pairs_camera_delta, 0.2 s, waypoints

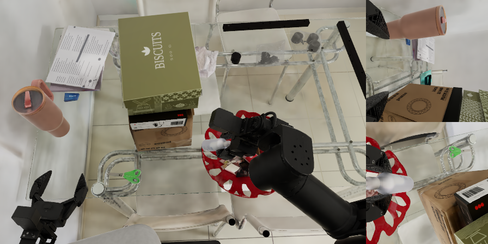R 115 71 876, -35 19 92, 27 -92 29, 36. L -349 146 863, 9 -75 65, 100 8 -4, 92. Camera 1053, 0 -40 -92

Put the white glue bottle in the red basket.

R: position x=+27 y=+14 z=+22 rotation rx=+1.0 ry=-3.1 rz=+6.2 grip=-15
